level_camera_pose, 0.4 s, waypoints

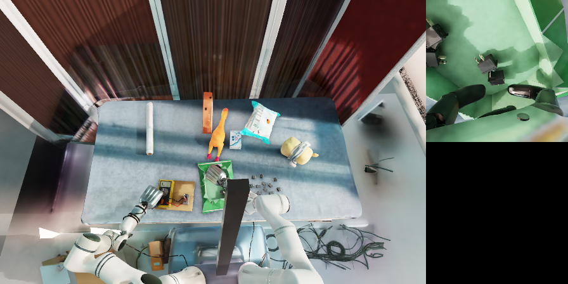R 6 1273 448, 16 94 31, -89 0 46, 27, tips 4 96 114, -8 121 142, -16 79 91, -33 80 78, -49 78 65. L -276 1263 310, 28 96 -1, 34 -9 94, 0, tips -14 100 105, 5 105 143, 11 79 90, 26 80 78, 42 87 67. Camera 1303, -1 89 45, 100 1 0
R502818362516594531411500546027t500500500i500500500m500500500r500500500l500500500 L431816327528596499534491594000t500500500i500500500m500500500r500500500l500500500

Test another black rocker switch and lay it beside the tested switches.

R502823362516594530411500546025t500500499 L431816328527596499534491594000
